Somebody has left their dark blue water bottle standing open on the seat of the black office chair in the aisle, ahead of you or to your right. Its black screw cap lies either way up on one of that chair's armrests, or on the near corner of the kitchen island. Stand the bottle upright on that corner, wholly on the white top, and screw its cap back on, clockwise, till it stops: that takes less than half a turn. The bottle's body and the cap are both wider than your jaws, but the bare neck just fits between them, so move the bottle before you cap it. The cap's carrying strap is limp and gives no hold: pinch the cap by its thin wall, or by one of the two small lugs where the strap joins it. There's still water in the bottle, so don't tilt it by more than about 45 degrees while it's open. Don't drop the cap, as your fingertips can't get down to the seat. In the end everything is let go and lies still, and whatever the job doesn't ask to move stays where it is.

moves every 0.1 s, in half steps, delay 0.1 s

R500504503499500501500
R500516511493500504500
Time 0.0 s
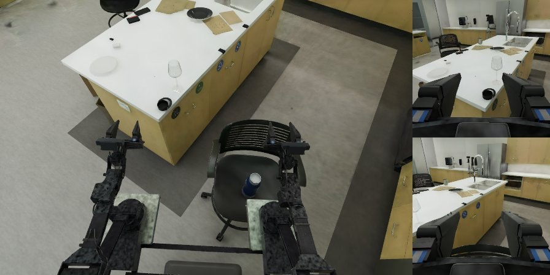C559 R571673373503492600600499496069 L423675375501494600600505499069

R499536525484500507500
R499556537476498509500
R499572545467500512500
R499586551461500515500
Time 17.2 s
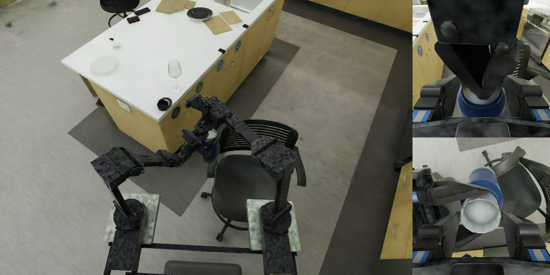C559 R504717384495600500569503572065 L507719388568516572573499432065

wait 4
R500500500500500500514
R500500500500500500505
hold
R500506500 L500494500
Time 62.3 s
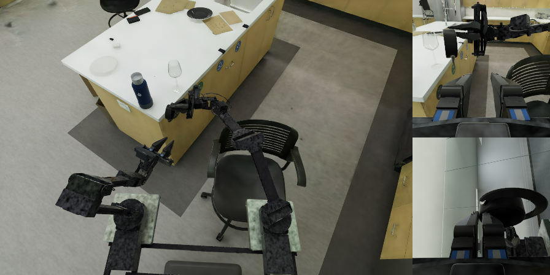C559 R457699411405478478484596477005 L460711376549502587587496451030

R522474485496496548496 L494478497492510477500
R523478484496498548496 L494476503492510477500
R523476481496500548496 L494474508492510480500
R520480478496500548496 L495470515495510480500
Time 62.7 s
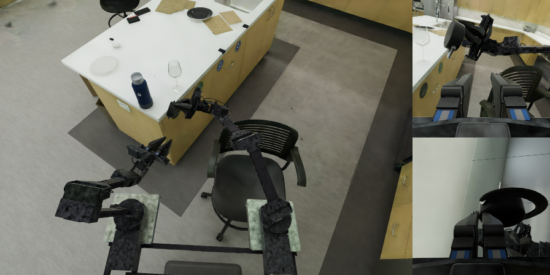C559 R462694411414454478458588478005 L458708375554499584582479447030

R518480475496502545496 L494468520495510483500
R519482474496502545496 L495468521495512483500
R520484475496506545496 L495466527493512484500
R522484477496508545496 L495466530493512487500
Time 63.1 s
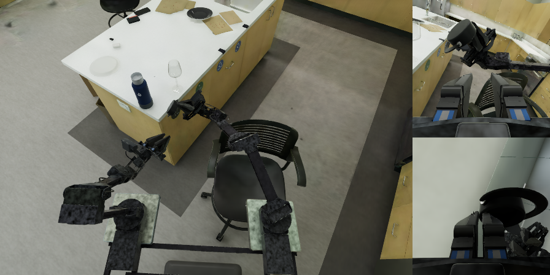C559 R467690409428433481436574480005 L457704378558497581575464445030

R522486477496510545496 L495468532493512490500
R522486477497510544496 L493468534493514490500
R516492479498508535496 L493472534492514494500
R509498480499506525496 L494476531493512496500
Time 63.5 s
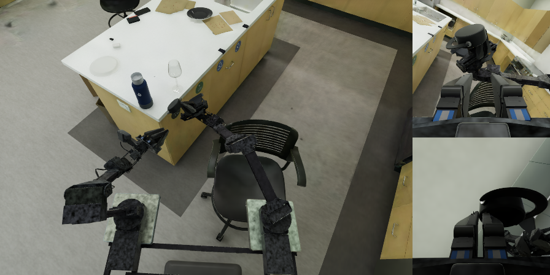C559 R472686407446417486418556487005 L456699382564497576566452442030

R506502483499504520496 L495480527496510498500
R502504487498502513496 L498486521
R499506487498500510496 L498486518500504500500
R499506487500500508496 L498486518497504500500
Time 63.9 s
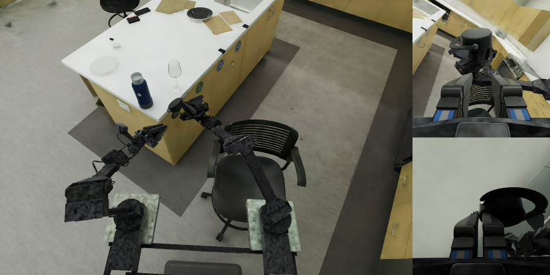C559 R474685406454412488412547491005 L455696385568499573562448441030

R498504486500500508496 L495486521497506500500
R496502484500498508496 L494488520
R493504484500498506496 L495488518501504501500
R492506486 L498486518500504500500
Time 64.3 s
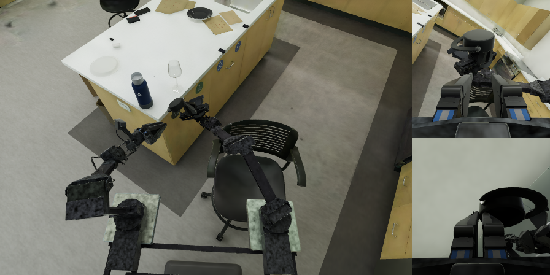C559 R475685406457411488411544492005 L455695387571500571559445441030

R492508488 L500488514
R493506487 L500492511
R493506487 L498494510
R492504488 L498494510
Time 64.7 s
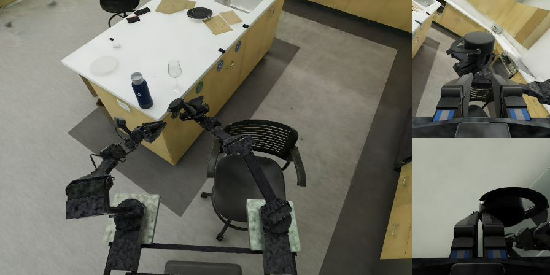C559 R474685405458410488410543492005 L455695388572501570558444441030

R494506494 L498492510
R499504499 L500492508
L500494506
L500496506
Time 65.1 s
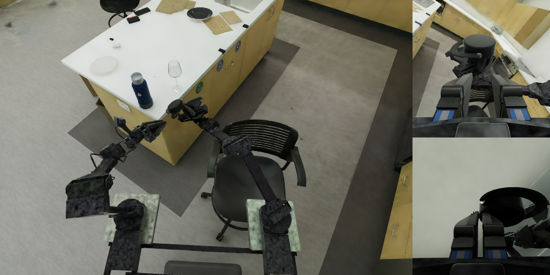C559 R473685404458410488410543491005 L455694388572501570558444441030

hold
hold
hold
hold
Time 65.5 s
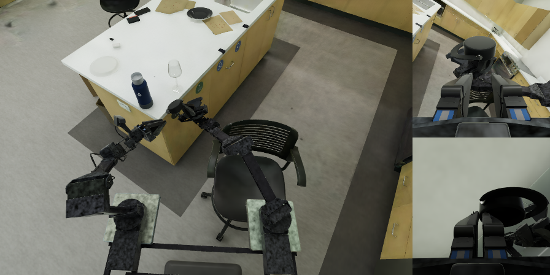C559 R474685404458410488410543491005 L454694389571500570559445440030

L505498511
L512496524
L519496532
L520496530
L515496522
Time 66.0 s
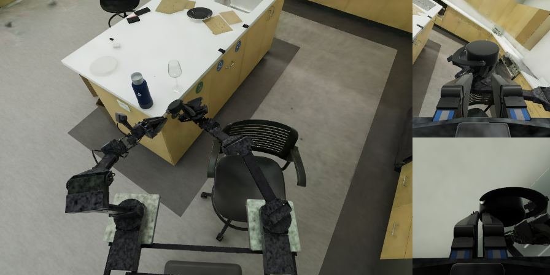C559 R474685404458410488410543491005 L456693393571500570559445441030

L515496516500502500496
L515496513
L514496509
L511498509
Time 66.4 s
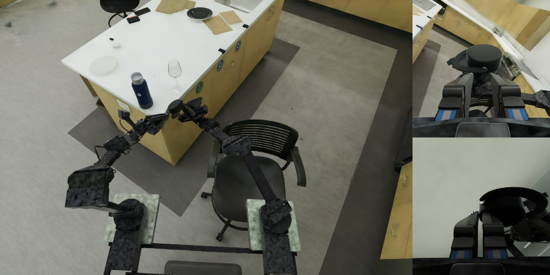C559 R474685404458410488410543491005 L457693397571500570559445441027

L512496510
L513496507
L515498507
L515496507
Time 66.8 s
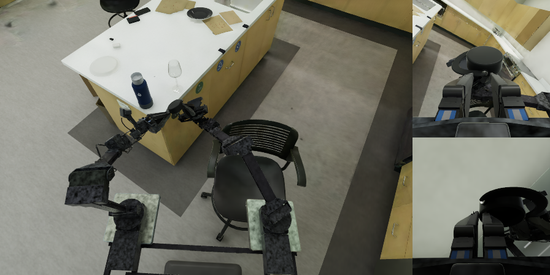C559 R474685404458410488410543491005 L459692398571500570559445441027

L514496509
L510498504
L508498500
L504498499
